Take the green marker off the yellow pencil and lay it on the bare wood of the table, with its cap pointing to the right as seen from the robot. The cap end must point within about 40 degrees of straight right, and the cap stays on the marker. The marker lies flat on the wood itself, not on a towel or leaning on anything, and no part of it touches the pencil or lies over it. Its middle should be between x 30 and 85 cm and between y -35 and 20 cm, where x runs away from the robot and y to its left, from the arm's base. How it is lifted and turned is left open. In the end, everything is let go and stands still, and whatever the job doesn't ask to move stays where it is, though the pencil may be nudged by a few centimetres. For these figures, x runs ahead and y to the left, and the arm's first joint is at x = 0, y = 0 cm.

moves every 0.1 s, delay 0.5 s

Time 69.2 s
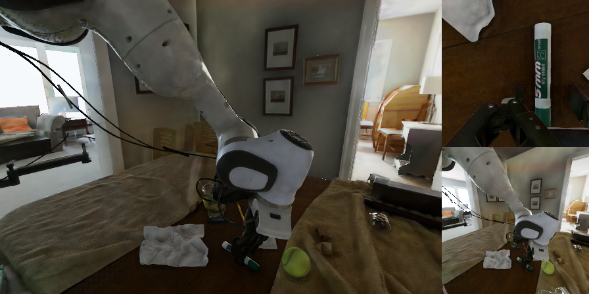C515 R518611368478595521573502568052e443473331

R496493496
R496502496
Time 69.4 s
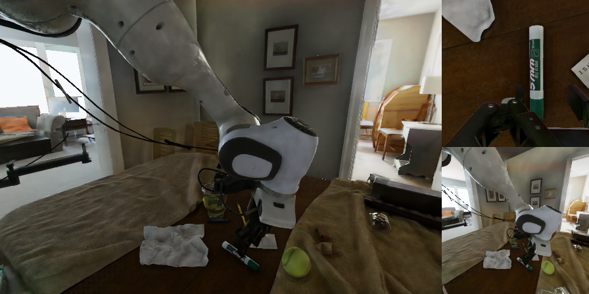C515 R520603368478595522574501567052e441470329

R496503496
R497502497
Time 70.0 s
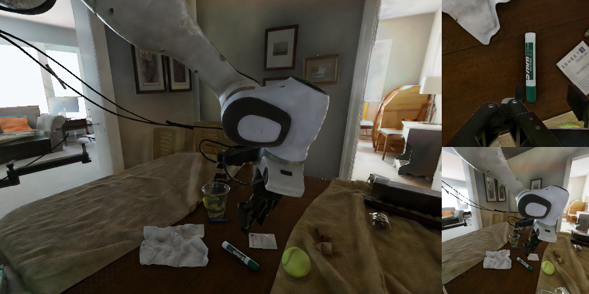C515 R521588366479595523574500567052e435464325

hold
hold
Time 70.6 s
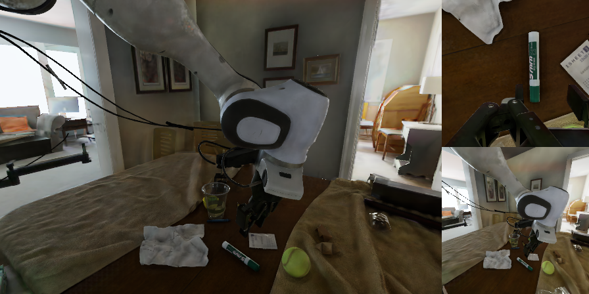C515 R520589365478595523574501567052e435464325

hold
hold
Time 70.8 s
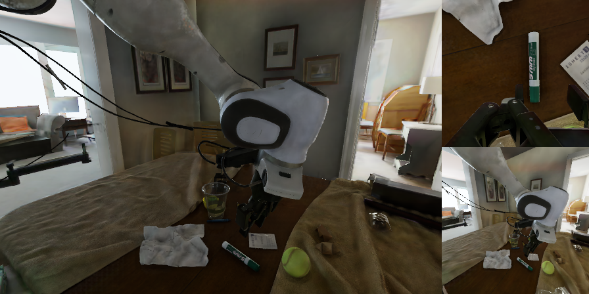C515 R520588365479595523574501567052e435464325

hold
hold
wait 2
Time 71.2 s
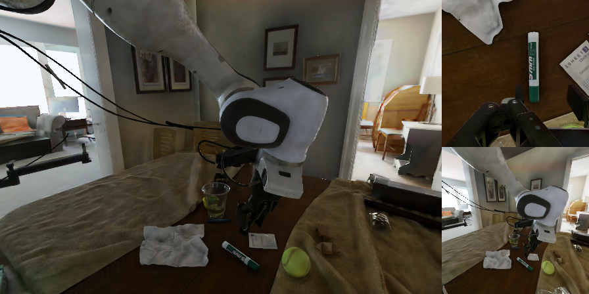C515 R520588365479595523574500567052e435464325

hold
hold
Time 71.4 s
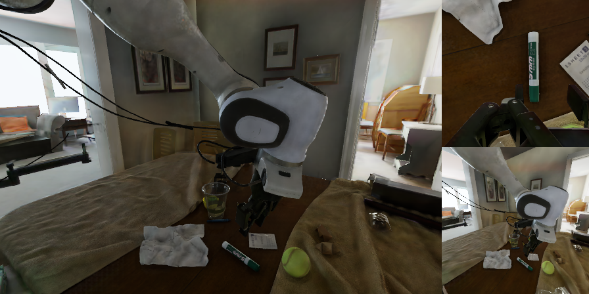C515 R520588365479595523574500567052e435464325

hold
hold
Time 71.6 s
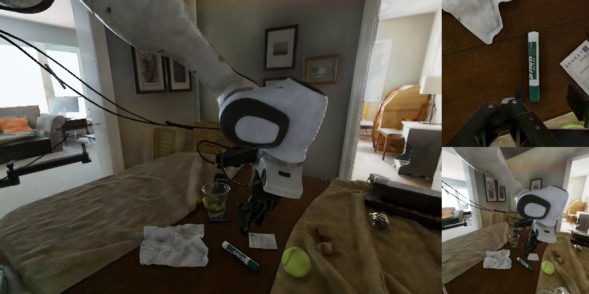C515 R520588365479595523574500567052e435464325

hold
hold
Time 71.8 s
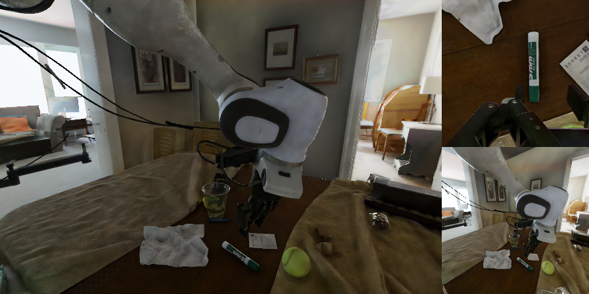C515 R520588365479595523574500567052e435464325

hold
hold
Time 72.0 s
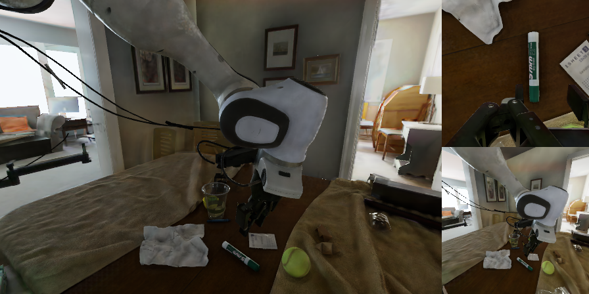C515 R520588365479595523574500567052e435464325

hold
hold
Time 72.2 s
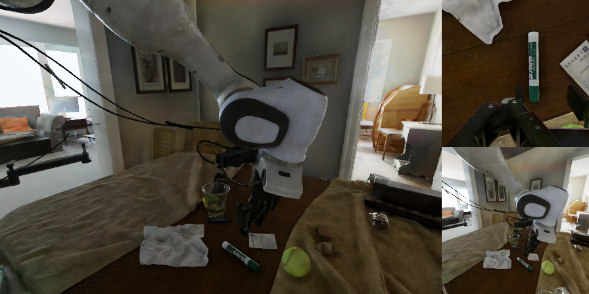C515 R520588365479595523574500567052e435464325

done
